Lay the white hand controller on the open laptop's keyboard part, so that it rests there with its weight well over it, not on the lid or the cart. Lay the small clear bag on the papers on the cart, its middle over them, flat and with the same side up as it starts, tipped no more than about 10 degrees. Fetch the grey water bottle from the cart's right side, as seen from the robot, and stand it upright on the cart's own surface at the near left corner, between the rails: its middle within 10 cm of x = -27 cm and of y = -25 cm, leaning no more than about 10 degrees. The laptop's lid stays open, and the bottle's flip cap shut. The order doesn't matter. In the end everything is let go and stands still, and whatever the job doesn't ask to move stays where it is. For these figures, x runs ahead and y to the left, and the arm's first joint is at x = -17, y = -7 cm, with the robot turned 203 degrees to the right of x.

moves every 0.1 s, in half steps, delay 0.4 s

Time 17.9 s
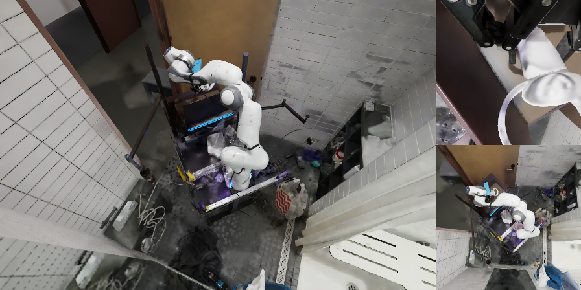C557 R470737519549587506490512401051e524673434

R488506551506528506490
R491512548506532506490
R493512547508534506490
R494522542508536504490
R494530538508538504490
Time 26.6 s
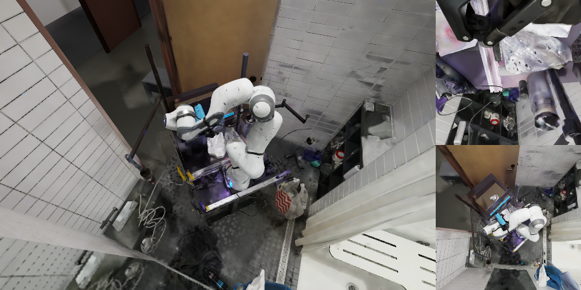C557 R499746438578555528533502406080e549656409

R498558411496482506500
R497550425498484505500e489492487
R496550423498484505500
R495554421498484505500
R497560412498482505500
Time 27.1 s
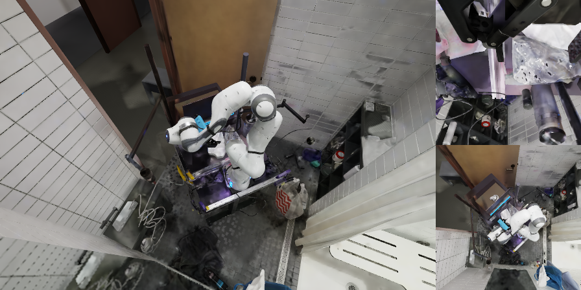C557 R500755426575555537544501410077e549657410

R497548427499486503500
R493548426499484503500
R487550422499484503500
R482554413499482503500
R485544427501486502500
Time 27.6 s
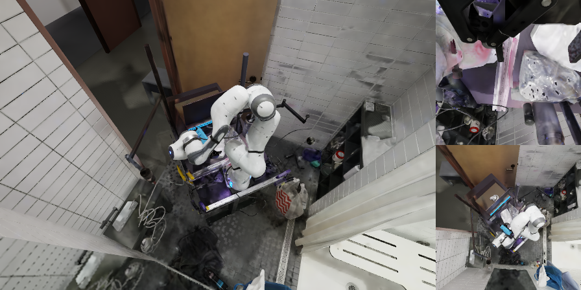C557 R500763413568557545555501416077e546656410

R484546429501486502496
R480552426499486503500
R478560419497484503500
R481550435499488503500
R482558438501488502500
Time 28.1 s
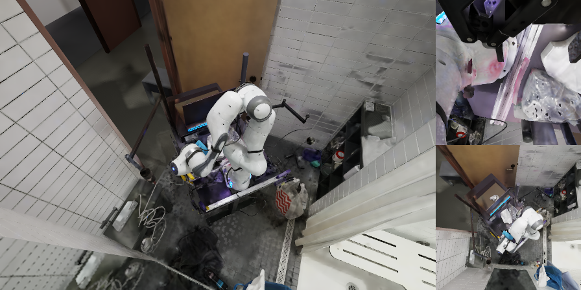C557 R498771401561559553564502424077e538654406

R482568438499488503500
R480578433497486503500
R483566447498488501500
R485572452498488501500
R484580455496488499500
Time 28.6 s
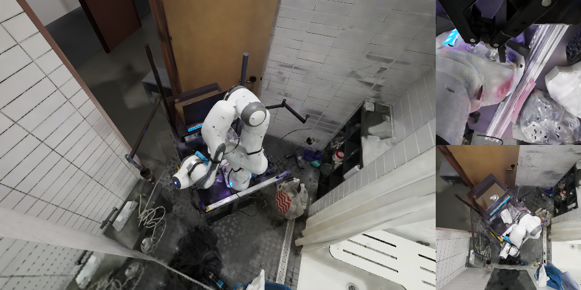C557 R495779389554562557572502431073e528651396

R484584455494488500500
R485574465496490499500
R489568476497490499500
R492562484497492499500
R493558487495494498500
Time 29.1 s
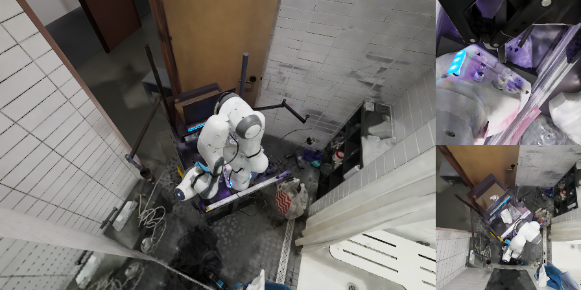C557 R493791380547565560577502437073e520650381

R494552489495496498500
R497546491495496498500
R497542491
R499540490
R499538490496498499500
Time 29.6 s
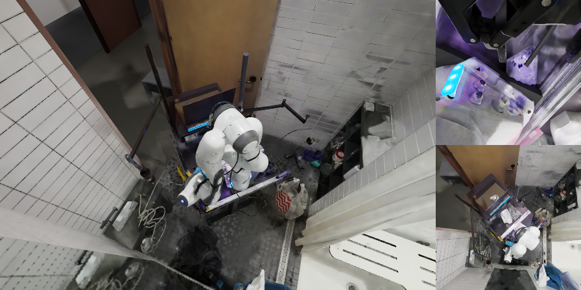C557 R493800377543566561581502441073e516652367

R499538490496498499500
R499534492496498499500
R501530491
R501524491
R501522491495500498500
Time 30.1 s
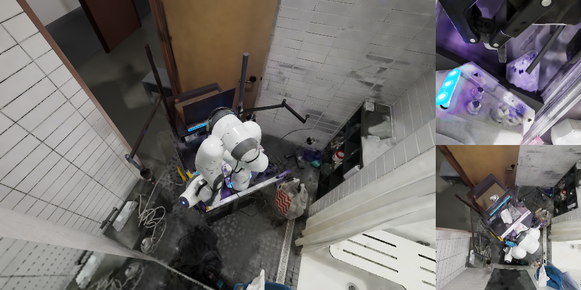C557 R492804376542567562582502442073e514653360

R501520491495500498500
R501520491495500498500
R501516496
R497512499
R496506501
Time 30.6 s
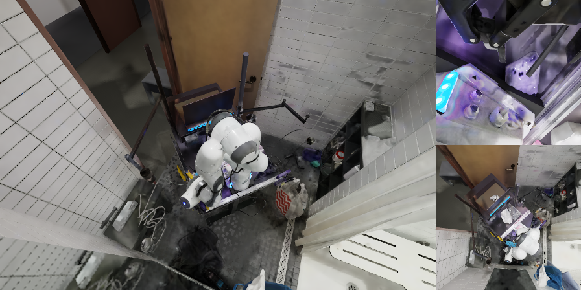C557 R492806376541567562582502443073e513654358

R496502501
R496498499
R497498499
hold
hold
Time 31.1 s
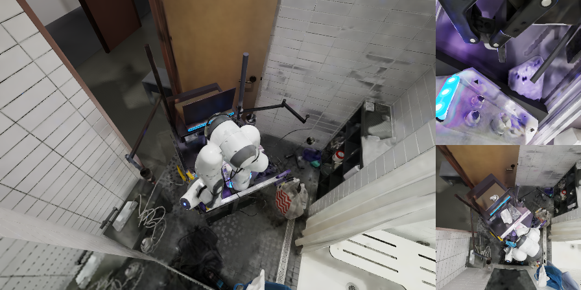C557 R493809375541567561583500444073e512655355

hold
hold
hold
hold
hold
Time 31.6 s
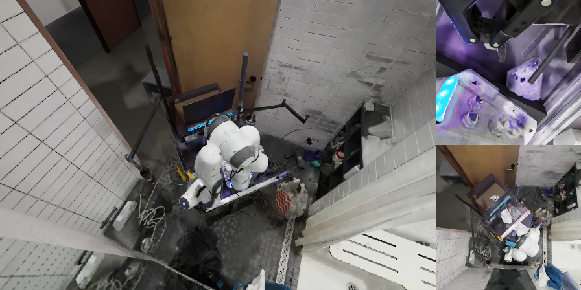C557 R492809375542568561582500443073e512656355

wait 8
R503498503
R506500506
R508504510502502499500
R509508514502504499500
R509510514
R508514516502506499500
R508516516
R503518514
R503520516503504501500
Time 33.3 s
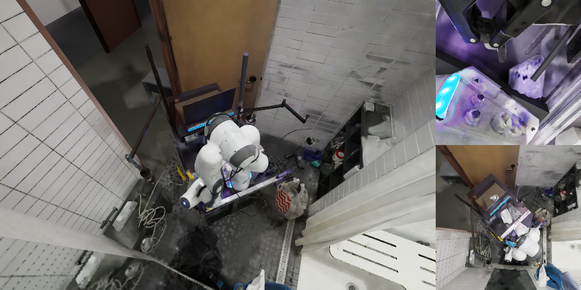C557 R494809376543567560582500443073e512655355

R502522516
R502524518503504501500
R503526520
R503526520502504499500
R503526520
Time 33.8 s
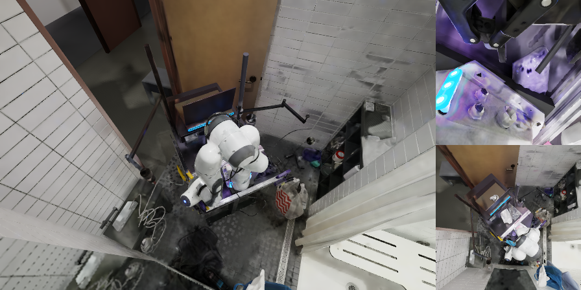C557 R496809378545566559580499440073e511656355

R500524517
R500524517503502501500
R502524518
R502524518503502501500
R503526520502502499500
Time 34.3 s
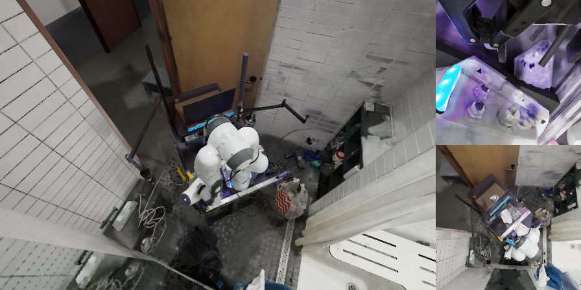C557 R498811380548566558578499438073e510657353

R503526520
R503526520502502499500
R502524518
R502522518
R503520520
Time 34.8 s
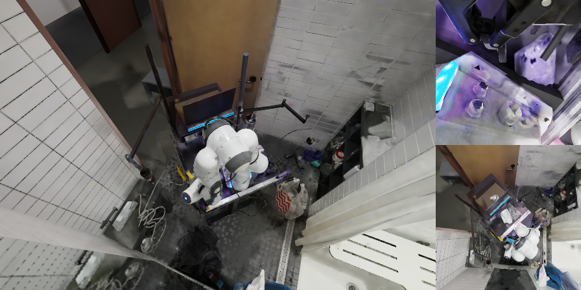C557 R500813382549565558576499436073e508658351

R504520522
R504520524
R504520524
R503518527
R503518527
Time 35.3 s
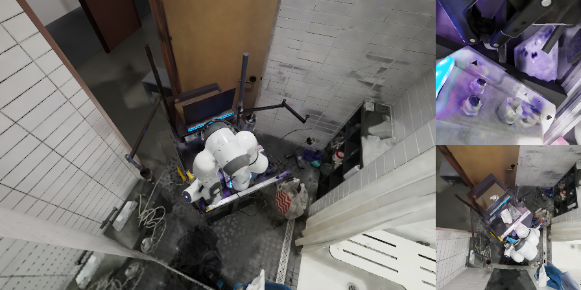C557 R502814384551564558575499434073e507659349

R501518527
R502516531
R505516532
R502514531
R502514531
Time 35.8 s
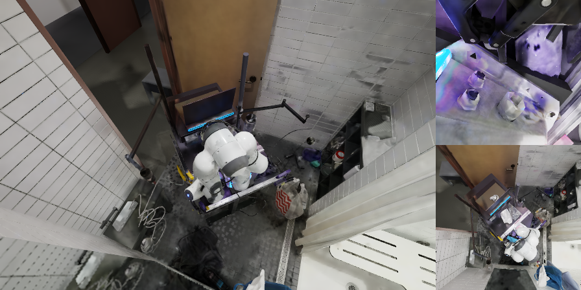C557 R504816386551564557575499434073e506660348

R502514531
R502516529
R501516527
R500518523
R499518522
